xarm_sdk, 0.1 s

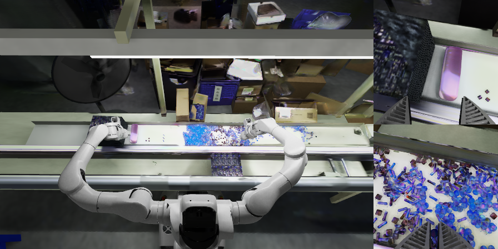R 608 -363 55, 34 6 -94, 19 -98 1, 9. L 552 471 186, 46 10 -88, 20 -98 -1, 71. Camera -174 41 1381, 56 0 -83, 0 -100 0
right.set_servo_cartesian([608.3, -362.6, 55.4, 179.6, -20.1, 11.2])
right.set_gripper_position(67)
left.set_servo_cartesian([551.9, 470.9, 186.0, -179.6, -28.2, 11.3])
left.set_gripper_position(503)

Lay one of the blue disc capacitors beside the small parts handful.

right.set_servo_cartesian([616.0, -291.5, 56.4, 180.2, -21.8, 16.5])
right.set_gripper_position(38)
left.set_servo_cartesian([551.9, 470.9, 185.8, -179.6, -28.2, 11.3])
left.set_gripper_position(508)
